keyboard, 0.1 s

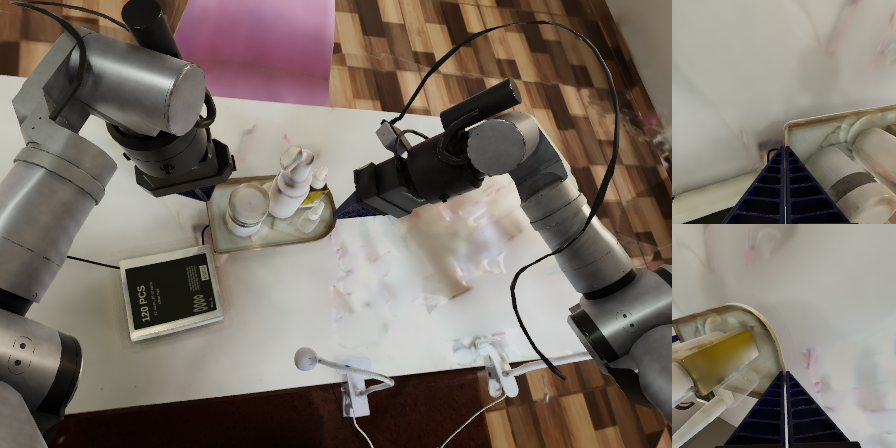R 230 659 299, -50 86 0, 86 50 1, 4. L 19 657 299, 30 95 11, 91 -32 25, 4. Camera 716, 30 88 37, 95 -32 0

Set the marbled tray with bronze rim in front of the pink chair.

R> d8 f6 w8 q1 x4 L> d8 f6 w7 x4
